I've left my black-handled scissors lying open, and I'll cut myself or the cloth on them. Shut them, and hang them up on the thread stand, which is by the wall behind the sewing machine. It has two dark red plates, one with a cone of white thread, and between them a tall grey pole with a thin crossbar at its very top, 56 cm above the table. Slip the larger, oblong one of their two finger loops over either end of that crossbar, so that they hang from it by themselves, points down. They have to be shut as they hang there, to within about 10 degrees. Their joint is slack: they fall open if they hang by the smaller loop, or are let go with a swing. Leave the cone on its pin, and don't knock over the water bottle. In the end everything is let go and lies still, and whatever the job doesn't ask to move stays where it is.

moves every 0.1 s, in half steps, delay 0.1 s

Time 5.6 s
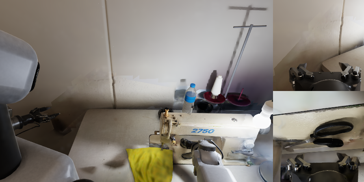C535 R578691403515559580402500518088e554610260 L387663433558528576580497440088e306656294

R501510512
R502504506
R498500504
hold
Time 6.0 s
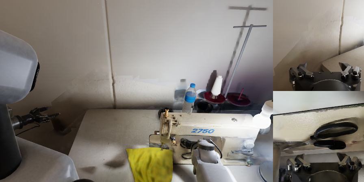C535 R578692404515559580402501518088e555610263 L387663433558528576580497440088e306656294

hold
R499502506
R500506507
R500506507500500503500
R502506506
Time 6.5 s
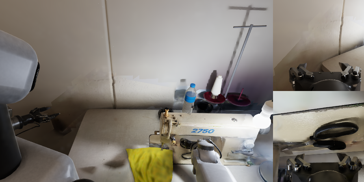C535 R578693405515559580402500518088e555610264 L387663433558528576580497440088e306656294

R500506507
R499506506
R500504503
R500504503
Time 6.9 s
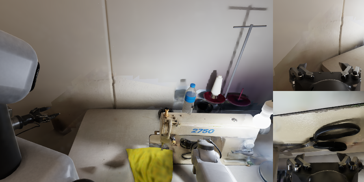C535 R578694406514559579402500518088e555610265 L387663433558528576580497440088e306656294

R500504503
R500506503
R500506503
R497506502
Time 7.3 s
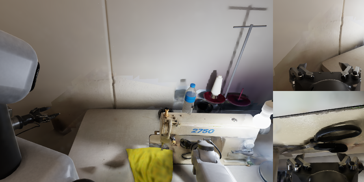C535 R578695406514559580402499518088e556610265 L387663433558528576580497440088e306656294

R500504503
R501506502
R500508500
R499510498
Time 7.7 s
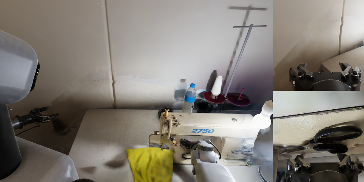C535 R578695406515558580402500518088e556611266 L387663433558528576580497440088e306656294

R499512498
R499514498
R497512492
R500500500500500500500
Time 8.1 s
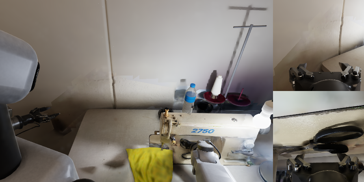C535 R578696407515558580402499518088e556611266 L387663433558528576580497440088e306656294

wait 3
R500500493
R498500487
R496500473
R493500466
R491500455
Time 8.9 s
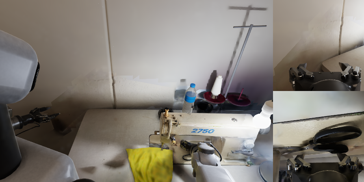C535 R578695402515558580402500518088e554610261 L387663433558528576580497440088e306656294

R489500449
R487502440
R485504437
R486506434
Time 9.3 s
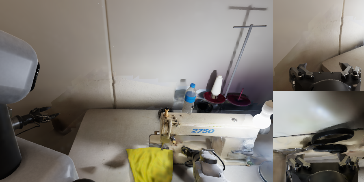C535 R577695391515557581402500519088e550610251 L387663433558528576580497440088e306656294

R484506433
R487508436e466510441
R486508446e469512449
R488508459
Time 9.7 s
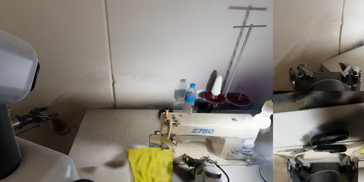C535 R575694380515557581402500518088e545610241 L387663433558528576580497440088e306656294

R490510465
R493510469
R494510470
R494510475
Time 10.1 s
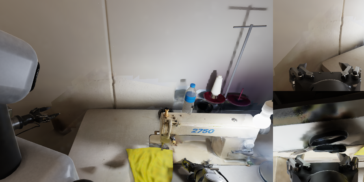C535 R574694374515557581402499518088e541610236 L387663433558528576580497440088e306656294

R495510479
R496510481
R497510482
R497510482
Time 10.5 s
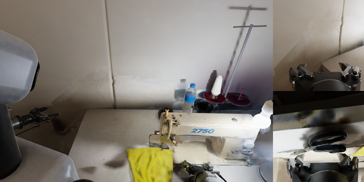C535 R574694372515557581402499518088e539610234 L387663433558528576580497440088e306656294

R497510482
R497510482
R497510485e493508490
R498510490e495508493
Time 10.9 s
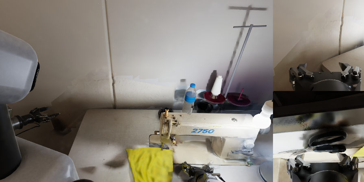C535 R573694370515557581402500518088e538610232 L387663433558528576580497440088e306656294

R497512492
R498512494
R498510494
R497510492
R498510494
R498510494
R499496491494502502500
R499480491493504505500
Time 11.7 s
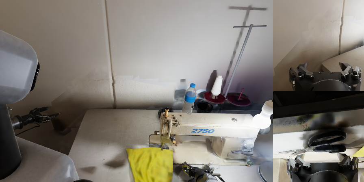C535 R573694370515558580402499519088e538611231 L387663433558528576580497440088e306656294

R501470492486516512500
R503462498480526517500
R498460501478528518500
R497466502477528519500
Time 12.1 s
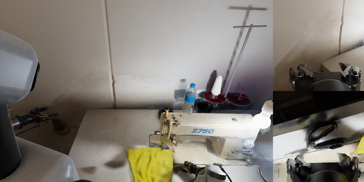C535 R574690366520572566407492536088e538612232 L387663433558528576580497440088e306656294

R500472500477526519500
R502472499475526517500e535488546
R507480493475528517500e536482551
R507486493475528517500
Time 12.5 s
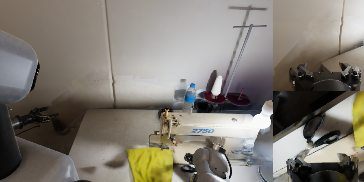C535 R574687364520586547419488557088e544611241 L387663433558528576580497440088e306656294

R509492489474530518500
R509490491475530520500
R508494490475530520500
R509498489475530520500
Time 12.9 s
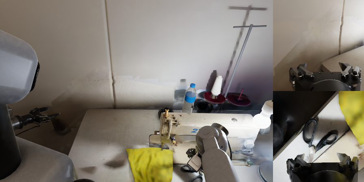C535 R574686360514596524435490576088e551610253 L387663433558528576580497440088e306656294

R507500493477530519500
R510500493475530517500
R507500495479526515500
R507498500485522513500
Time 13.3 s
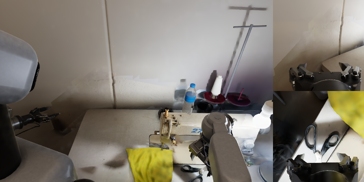C535 R574687358503600504453498588088e555610265 L387663433558528576580497440088e306656294

R504500499491514509500
R506500498495508503500
hold
hold
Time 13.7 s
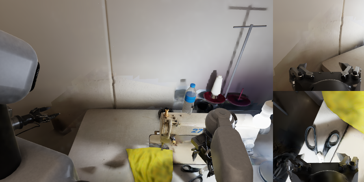C535 R575688357499600499459500591088e557608270 L387663433558528576580497440088e306656294

R500498503
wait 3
R498504501
R498512501502498499500
R500524497
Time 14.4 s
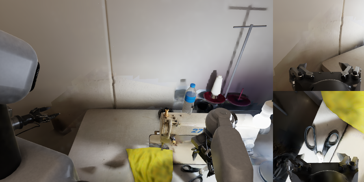C535 R575688358500600500459499591088e557608270 L387663433558528576580497440088e306656294

R500534493499494498500
R500534493
R498530494
R499522496
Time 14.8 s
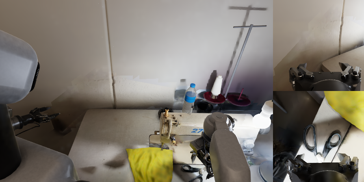C535 R575694358500600500457500590088e557609270 L387663433558528576580497440088e306656294

R499516496
R500506497500500500488
R500502497500500500488
R502500499500500500480
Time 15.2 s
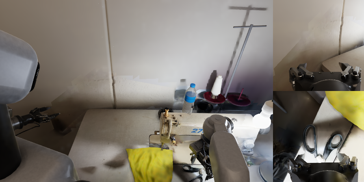C535 R575696357500600500457500590078e557609270 L387663433558528576580497440088e306656294

R502500499500500500486
R500500497500500500481
R500498497500500500488e500488500
R500498497500500500484e500488500
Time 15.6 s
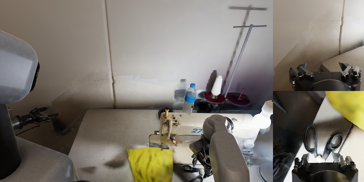C535 R575696357500600500457500590056e557609270 L387663433558528576580497440088e306656294

R500498500499500498489
R498498501500500500485
R500498500500500500490
R500498500500500500487
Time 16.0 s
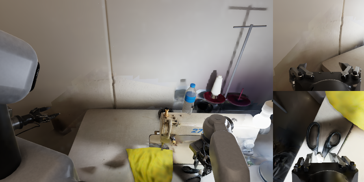C535 R575695357500600500457500590039e557608270 L387663433558528576580497440088e306656294

R500500500500500500491
R500498500500500500465
R500498500500500500469
R500490500500500500471
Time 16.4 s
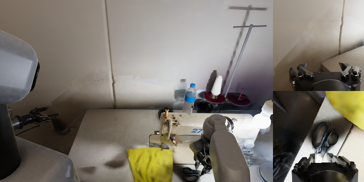C535 R575695357500600500457500590030e556607269 L387663433558528576580497440088e306656294

R500484500500500500471
R500464500502500499471
R500446500504500499490
R501428502509500499490
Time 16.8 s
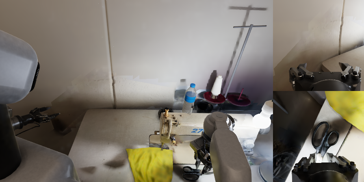C535 R575689357500600500457500590030e556607268 L387663433558528576580497440088e306656294

R502420499512500499490
R500424497512500499490
R501426492510500500490
R503432493510500500490e486462470
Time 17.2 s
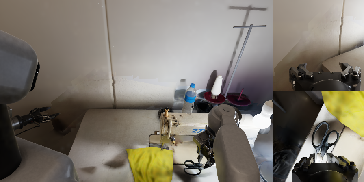C535 R575677356500600506457495590030e555604264 L387663433558528576580497440088e306656294

R504440495512500499490e488470472
R503464498507500500490e492484481
R502486499
hold
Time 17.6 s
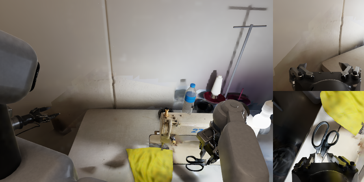C535 R575670355500600510456491590030e553600260 L387663433558528576580497440088e306656294

hold
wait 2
R500486500500504500490
R500474500500506500490
R504446495501514504490
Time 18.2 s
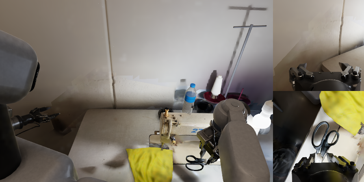C535 R575667356500599510458491590030e552596260 L387663433558528576580497440088e306656294

R505426489502524506490e478414493
R511414492506532505490
R508418494509536509490
R507426503511536509490e473444482
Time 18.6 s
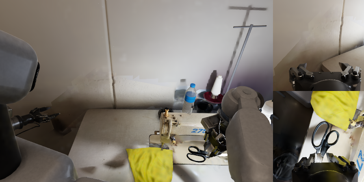C535 R574652355495599515479485596030e549585258 L387663433558528576580497440088e306656294

R509428509513536508490e471442484
R508436514516536508490
R508440521517536507490
R505442528517534507490e470450489
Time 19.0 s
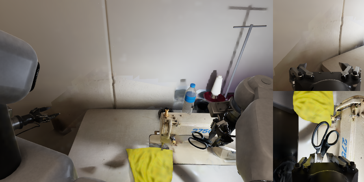C535 R575638358494596527506473596030e544576255 L387663433558528576580497440088e306656294

R505440531519532509490e464438494
R510444528517534507490
R509450533517534507490
R506446540519532509490e478466496
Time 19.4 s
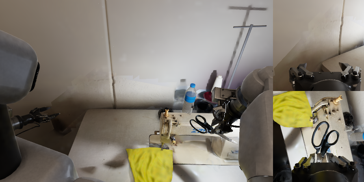C535 R576626365497591541531461587030e539569253 L387663433558528576580497440088e306656294

R506444543520532508490e477464499
R514450541519532506490
R511454546520530511490
R512450552521530509490
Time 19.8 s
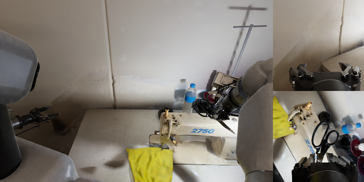C535 R578615375501583555552452571030e537565253 L387663433558528576580497440088e306656294

R516450555522530507490
R517456559522530507490
R517458562523530508490
R518466563522526507490
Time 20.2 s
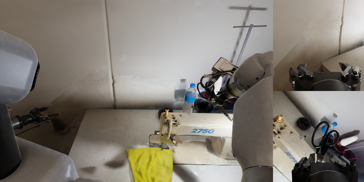C535 R582604387511573567569445547030e538565254 L387663433558528576580497440088e306656294

R519472562521524505490
R512484545512518504490
R513486547512516504490
R520480559517520503490
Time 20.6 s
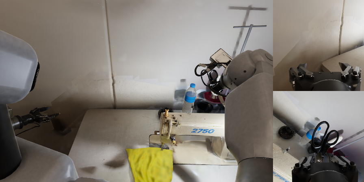C535 R586598398520564574577443529029e540566258 L387663433558528576580497440088e306656294

R518484551517518503490
R517488552516518501490e499482530
R518488561517520503490e496472539
R515492556513516501490
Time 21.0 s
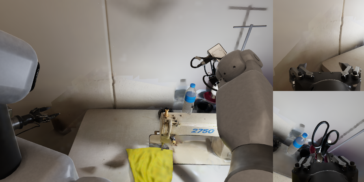C535 R590594410530554578581442509029e542565265 L387663433558528576580497440088e306656294

R518494556514518502490
R519490565518522502490
R513494557516518501490e491472550
R511498558516518501490e488466555
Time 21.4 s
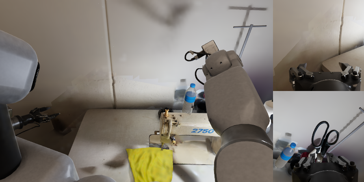C535 R593592423539545580582444491029e542562274 L387663433558528576580497440088e306656294

R522492563517522500490
R514502551513516501490
R514494554516518501490
R518490563521526502490e489486579
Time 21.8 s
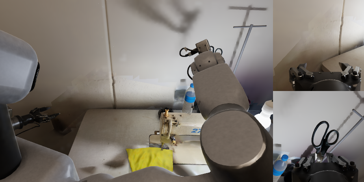C535 R597590433551536578580447472029e541559286 L387663433558528576580497440088e306656294

R509498547513516501490e487482561
R511498544513516501490
R526490550523528501490
R512492562524528503490
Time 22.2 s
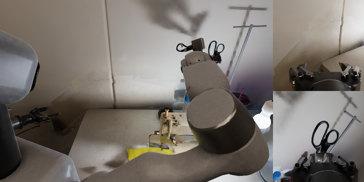C535 R601588444564525573574454451029e539558300 L387663433558528576580497440088e306656294

R513494560524528503490
R517488552526530502490
R512494545522526504490
R508496529514516502490
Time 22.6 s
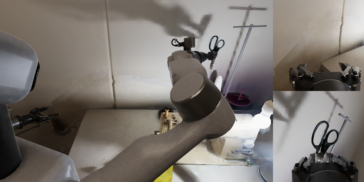C535 R603586454577516562563467430029e536560318 L387663433558528576580497440088e306656294

R511492519516516501490
R514490520518520502490
R506496523516516501490
R508494514517516500490
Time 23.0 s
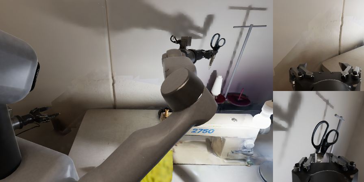C535 R605585458583510554555476420029e533563329 L387663433558528576580497440088e306656294

R513492508517516500490
R505496511513512501490
R507494507510512500490
R508492504512512499490
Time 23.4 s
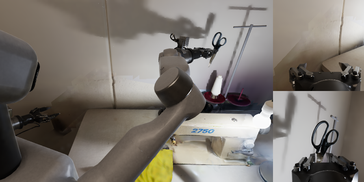C535 R607583459589505546546485413029e530567336 L387663433558528576580497440088e306656294

R508492504516514498490
R508496501512512499490
R502498503507508500490
R502496499
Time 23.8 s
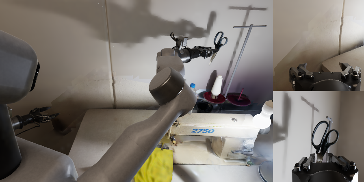C535 R608582460592501539539493408029e527570341 L387663433558528576580497440088e306656294

hold
hold
hold
R501492502
R503484500
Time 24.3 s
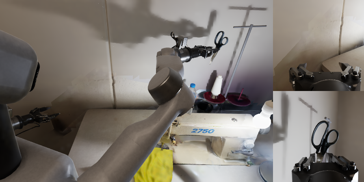C535 R608582460592501539539493408029e527570342 L387663433558528576580497440088e306656294

R510466500
R514450500
R523444498
R527452500
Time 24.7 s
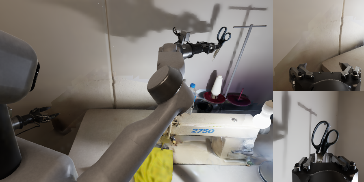C535 R611574460592501539539493408029e526569342 L387663433558528576580497440088e306656294

R532468500
R534482500502502499490
R534496503
R532500504
